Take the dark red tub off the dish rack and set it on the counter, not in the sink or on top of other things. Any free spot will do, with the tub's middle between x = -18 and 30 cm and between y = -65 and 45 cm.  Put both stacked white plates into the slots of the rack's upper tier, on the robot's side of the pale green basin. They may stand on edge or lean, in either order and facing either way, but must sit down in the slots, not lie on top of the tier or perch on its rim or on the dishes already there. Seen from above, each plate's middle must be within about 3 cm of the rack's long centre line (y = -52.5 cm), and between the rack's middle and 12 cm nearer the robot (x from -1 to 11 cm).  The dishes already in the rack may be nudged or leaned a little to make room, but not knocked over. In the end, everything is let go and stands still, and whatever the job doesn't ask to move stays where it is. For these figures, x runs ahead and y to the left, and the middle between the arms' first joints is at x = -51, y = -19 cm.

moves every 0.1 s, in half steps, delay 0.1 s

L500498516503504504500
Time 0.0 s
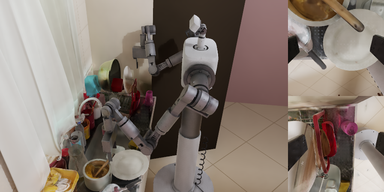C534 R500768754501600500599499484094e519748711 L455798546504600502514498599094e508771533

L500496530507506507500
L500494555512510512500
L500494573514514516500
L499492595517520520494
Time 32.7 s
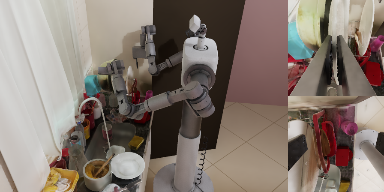C534 R500768754501600500599499484094e519748711 L445745693493559581600508502004e480728562

L511520567510500517497e535546548
L513524567510500515497
L512528559508500513497
L507532548505500509497
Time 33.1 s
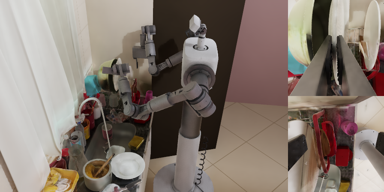C534 R500768754501600500599499484094e519748711 L447750706488552585598518503004e485735570

L504538540505500503497
L500538530
L499538524502502498497
L498536516503502494497
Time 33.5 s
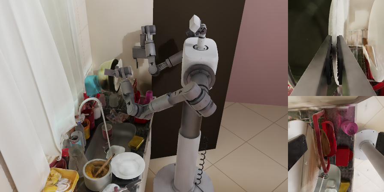C534 R500768754501600500599499484094e519748711 L447758712487550586598520503004e489738574

L499532508503500490497e514514510
L498530502503500490497
L498528500502500488497
L496524501500500488497
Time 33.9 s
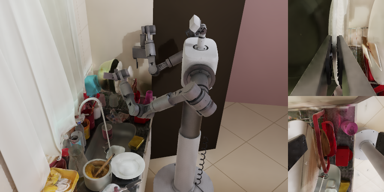C534 R500768754501600500599499484094e519748711 L446765713491549587599513503004e491740576

L496518501501500490497
L496514501501500494497
L498512500499500494497
L500510500e490486497
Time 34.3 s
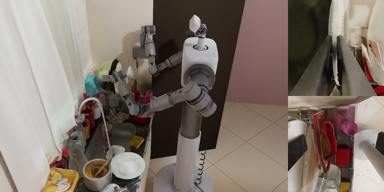C534 R500768754501600500599499484094e519748711 L445767714493549587600507504004e491739577

L500506500499500496497e489486495
L500504498
hold
hold
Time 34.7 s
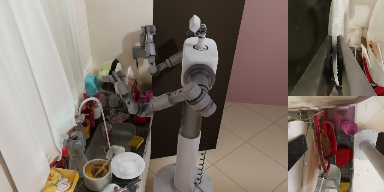C534 R500768754501600500599499484094e519748711 L445767714494549587600506504004e490737577

hold
L500502500498500500517
L500502500498500500517
L500502500500500500507
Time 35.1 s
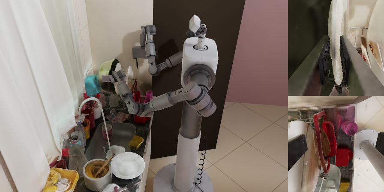C534 R500768754501600500599499484094e519748711 L445767714494549587600505504020e490737577

hold
hold
hold
L501496494
L500492488
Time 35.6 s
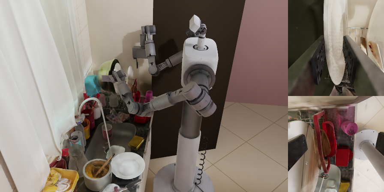C534 R500768754501600500599499484094e519748711 L445766714494549587600505504020e489737576

L501488480
L502486473
L502484457
L504482445498498498500
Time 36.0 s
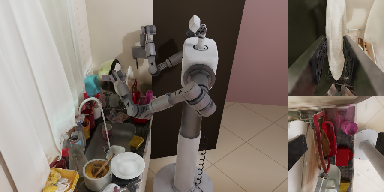C534 R500768754501600500599499484094e519748711 L446762708494548588600505504020e488740569

L510486416497492490500
L517486395496488486500
L520496382496486484500e514558413
L522496386497486482500e525560422
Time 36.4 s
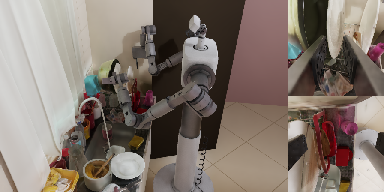C534 R500768754501600500599499484094e519748711 L450759688493551586599496511020e487747554

L527512389503488475500
L529520391506490473500
L534538394509490466500
L536544400513490464500
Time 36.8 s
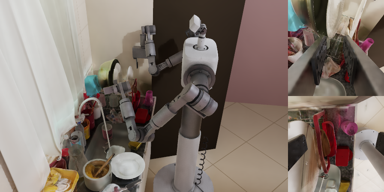C534 R500768754501600500599499484094e519748711 L456762666495548587595476518020e495759536

L538552400515492462500e575568413
L541554401517492461500e585564415
L541560405516488459500
L541564407516486457500
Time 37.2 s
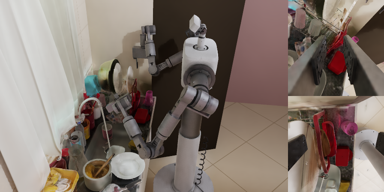C534 R500768754501600500599499484094e519748711 L464773645502538592583447520020e511771518

L538568414516480457500
L537574420516476457500
L540582428516472455500
L539586434516466453500
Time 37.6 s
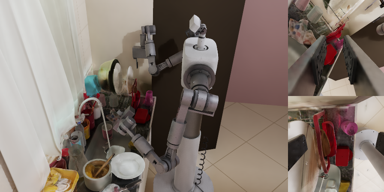C534 R500768754501600500599499484094e519748711 L471787629495526596558422524020e535781504

L539588436514462456500
L539588436512462458500
L545580431513460464500e664516501
L549570429512458470500e673506512
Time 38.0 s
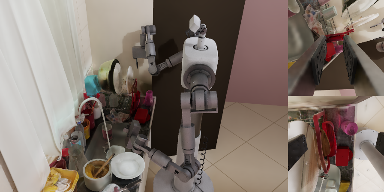C534 R500768754501600500599499484094e519748711 L479805614475521595525407527020e567785500

L554560422511456476500
L557554417510456482500
L562546410507454489500
L566538408505454493500
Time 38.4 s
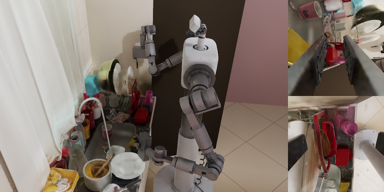C534 R500768754501600500599499484094e519748711 L490815597448519583505403525020e602782506

L568536406505452495500
L567536404505452495500e648440617
L563534404507452495500
L561532405507452495500
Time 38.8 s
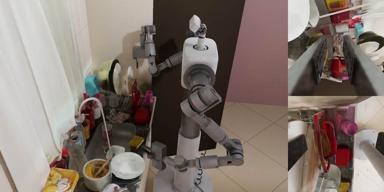C534 R500768754501600500599499484094e519748711 L503822577423518562496403522020e630771524

L549536406507452495500
L538538410509454495500
L520540414509456493506e511482565
L508540416509458493506e500494542
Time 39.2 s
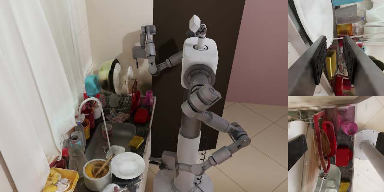C534 R500768754501600500599499484094e519748711 L510830558408518534486402514023e640764545

L500536429509466495505
L498532442509472495500
L496522458506480497500
L498516468504484497500e499504494
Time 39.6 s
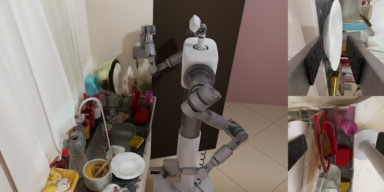C534 R500768754501600500599499484094e519748711 L511837545403521515479402505028e639764551

L498508484502492498500e504500483
L499502496
hold
hold
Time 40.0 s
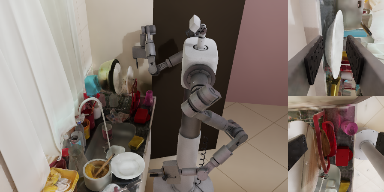C534 R500768754501600500599499484094e519748711 L510837543403521512479402503028e639764550

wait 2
L495504511499504494500
L491504521498508488500
L485506534495512480500
L482510543494516473500e518494366
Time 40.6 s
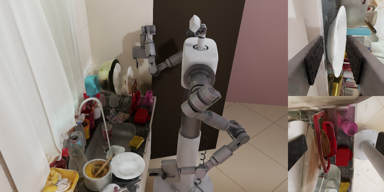C534 R500768754501600500599499484094e519748711 L508839547406530516471404505028e640764541

L478512544494518473493e493506333
L476516542495516477493
L470514529494510489500
L470516514
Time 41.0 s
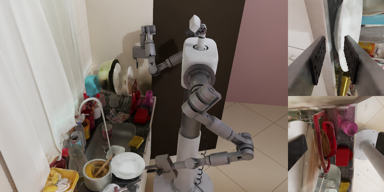C534 R500768754501600500599499484094e519748711 L504842555414545524457411513022e637766518

L471512508
L477510507
L482508504
L486506504
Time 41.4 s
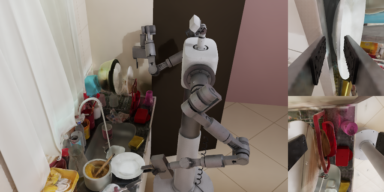C534 R500768754501600500599499484094e519748711 L499844557414545524457411513022e632769514

L492502501
hold
L500500500500500500478
L500500500500500500478
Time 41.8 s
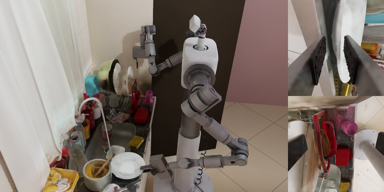C534 R500768754501600500599499484094e519748711 L498844557414545524457410513005e631770514

L500500500500500500495
hold
hold
hold
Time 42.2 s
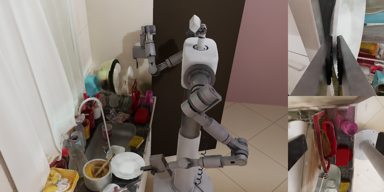C534 R500768754501600500599499484094e519748711 L497844557414544524458410513004e632770517

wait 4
L503494504500496502497
L505486505503494504497
L508476511503490508497
L508468513501488510497
L508458531502490512497
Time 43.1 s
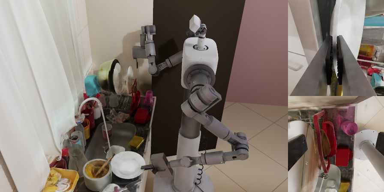C534 R500768754501600500599499484094e519748711 L499840559411541519460409508004e636768529

L511452549502496516497
L505454578502514516497
L500456603502528516497
L488458601498542516497
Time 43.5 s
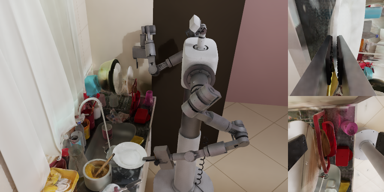C534 R500768754501600500599499484094e519748711 L501831574409531527471405511004e636767535

L473456595498552514497
L461456584496560513497e353562256
L457458579496564513497
L454458573494566513497
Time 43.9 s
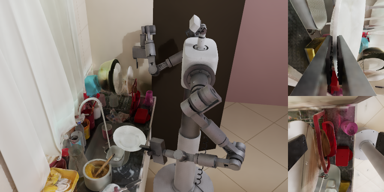C534 R500768754501600500599499484094e519748711 L493823593425523561487403521004e610775502

L451456571494566513497
L449450568492564517497
L449444568491560519497
L451436566489556526497
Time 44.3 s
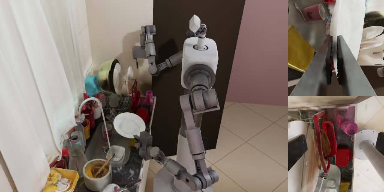C534 R500768754501600500599499484094e519748711 L484813608458521588508404526004e557771476

L448428564488552532497
L454418563487548536497
L454408561486546542497
L454404559485540549497
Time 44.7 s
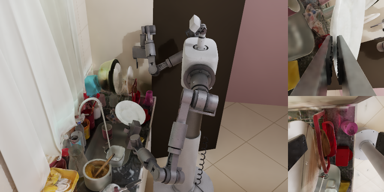C534 R500768754501600500599499484094e519748711 L476798622488523596541413527004e518755477

L456404559483536551497
L453406557479528551497
L449410556478522556497
L442408559474516562497
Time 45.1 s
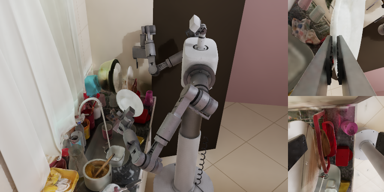C534 R500768754501600500599499484094e519748711 L468781633499535594572435525004e496741486

L438408559472510562497e454492573
L439416555472504560497e461508584
L441420555474498556497
L445426556477498552497
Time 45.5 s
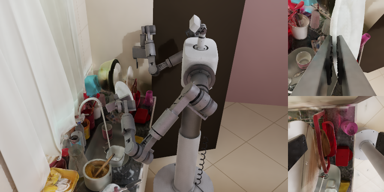C534 R500768754501600500599499484094e519748711 L455764644484551585592478531004e488740503

L452430559478500547497e467500610
L469448567485502534497e484520613
L485462577491502523497
L498480583496504515497
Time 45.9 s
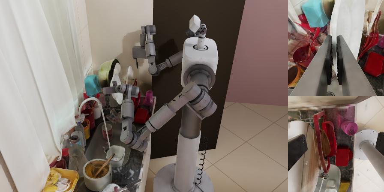C534 R500768754501600500599499484094e519748711 L447754658470555578595507531004e483741524

L502486587499506508497e510530602
L506490588501508504497e523544606
L509490590503506504497
L509494576503504504497
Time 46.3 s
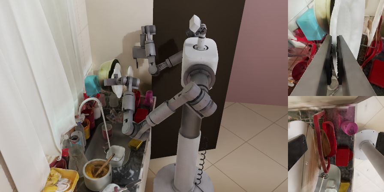C534 R500768754501600500599499484094e519748711 L448752676471554579596512527004e484745543

L507494564503504504497e527524575
L505494548e534532568
L507496537502502500497
L504498518
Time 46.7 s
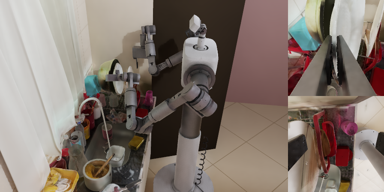C534 R500768754501600500599499484094e519748711 L449752686472553580596514525004e488748555

L501498504e508506511
L498498500e507506507
hold
hold
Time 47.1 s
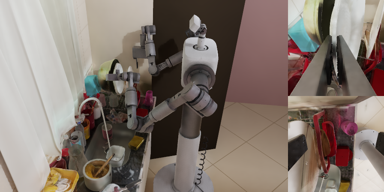C534 R500768754501600500599499484094e519748711 L449751687472552580596514524004e489749557

hold
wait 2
L504502512
L505504523
L509508537502502502497
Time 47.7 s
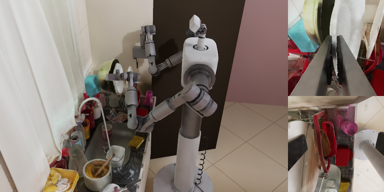C534 R500768754501600500599499484094e519748711 L450752689472552581596514524004e491750560

L513512547e531522548
L517514562504502501497e539524561
L521518576506502501497
L518522572
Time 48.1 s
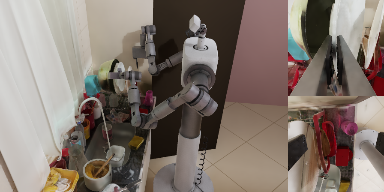C534 R500768754501600500599499484094e519748711 L452755701472549582596515524004e496752569

L515528566
L512534555498500498497
L511536547495500497497
L504538530495502495497
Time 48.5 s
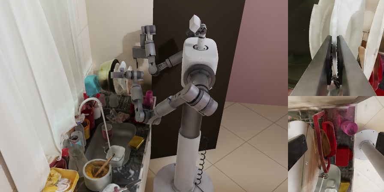C534 R500768754501600500599499484094e519748711 L455761713473550582596513524004e500751578

L499542518493502493497
L495542507492502489497
L494544501490502489497
L492542499492502489497
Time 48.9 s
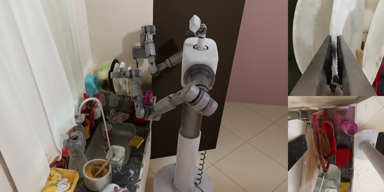C534 R500768754501600500599499484094e519748711 L454763717476552582597509523004e500748582

L500500500500500500497
L500500500500500500497
L503498508
L502494502
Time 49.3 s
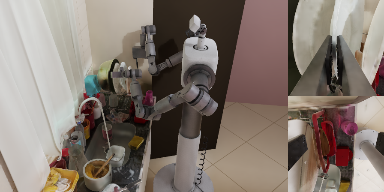C534 R500768754501600500599499484094e519748711 L455762718476551583597509523004e500748582

hold
hold
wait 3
L500498500500500502497
L500496498501500504497
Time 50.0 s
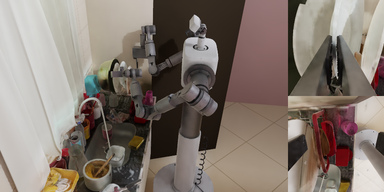C534 R500768754501600500599499484094e519748711 L455761718476551583597509523004e500748582

L500494498501500506497
L500494498
L498496498501500504497
L498496498
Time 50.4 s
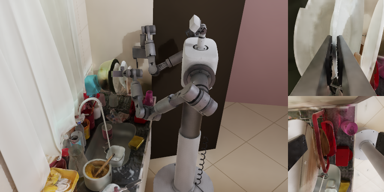C534 R500768754501600500599499484094e519748711 L455760718475550583597511523004e500749582

L500496498501500504497
L500500498501500506497
L500504498501500508497
L500504498501500508497
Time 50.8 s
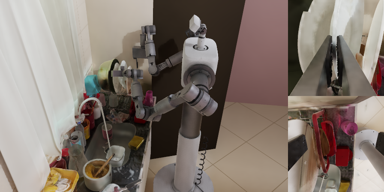C534 R500768754501600500599499484094e519748711 L455760717473548583596514523004e500750581

L500502498501500510497
L500502498501500508497
L500504498
L498506498
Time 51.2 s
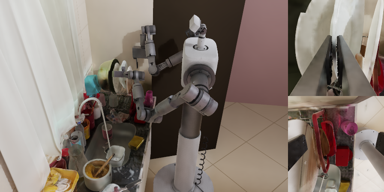C534 R500768754501600500599499484094e519748711 L456760718472546584596517523004e502752581

L498506498
L498506498
L500504498
L500506498
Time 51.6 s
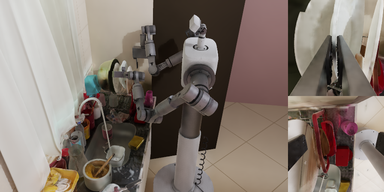C534 R500768754501600500599499484094e519748711 L456760718472545584596516523004e502752580

L498506498
L498504498
L500500500500500500497
hold
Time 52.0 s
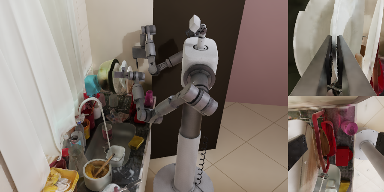C534 R500768754501600500599499484094e519748711 L456761718472545585596516524004e502753580

hold
hold
hold
L497496496498502498497
L497490496497502496497
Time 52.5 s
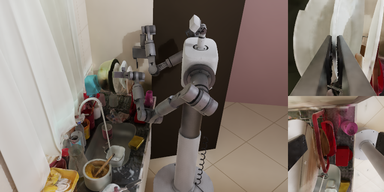C534 R500768754501600500599499484094e519748711 L456761717473546584596516523004e502752580

L495482495499500494497
L495476493499500492497
L496474488500500498497
L498474488501500506497
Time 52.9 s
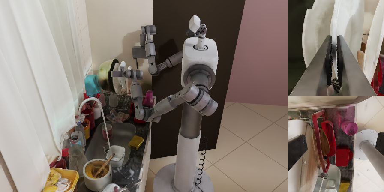C534 R500768754501600500599499484094e519748711 L454758715474548583596514522004e499750579

L499484492501500508497
L497490494501500510497
L498494498503500506497
hold
